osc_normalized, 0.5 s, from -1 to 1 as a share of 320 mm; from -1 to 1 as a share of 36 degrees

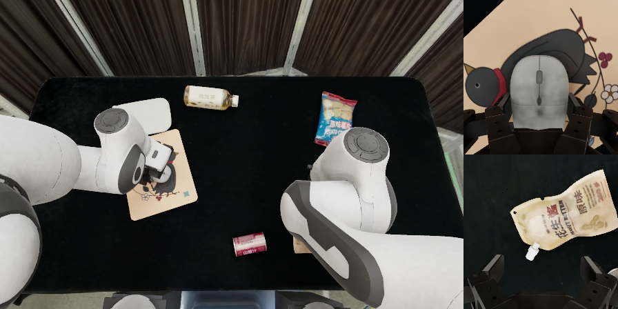R 344 -218 129, 0 0 -100, -95 32 0, 85. L 428 247 24, 0 -1 -100, -95 31 0, 57. Camera 159 -11 857, 37 1 -93, 4 -100 0

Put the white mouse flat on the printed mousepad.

[0.000, 0.000, 0.000, 0.000, 0.000, 0.000, -1.00, -0.002, 0.000, -0.011, -0.002, 0.005, 0.001, -1.00]
